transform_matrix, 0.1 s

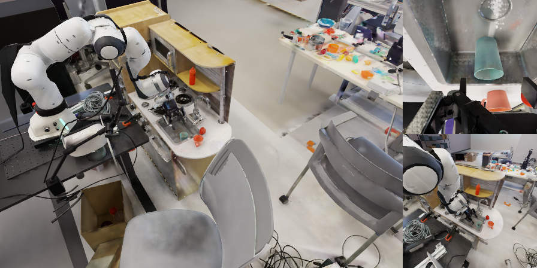R 566 -175 32, 4 -68 -74, 100 6 0, 73. Camera 96 -1190 1118, 36 59 -72, 85 -53 0
matrix: -0.044 0.998 0.039 0.566 0.735 0.059 -0.676 -0.175 -0.677 -0.002 -0.736 0.032; gripper: 0.073

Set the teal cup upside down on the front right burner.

matrix: -0.047 0.998 0.040 0.573 0.736 0.061 -0.675 -0.186 -0.676 -0.002 -0.737 0.019
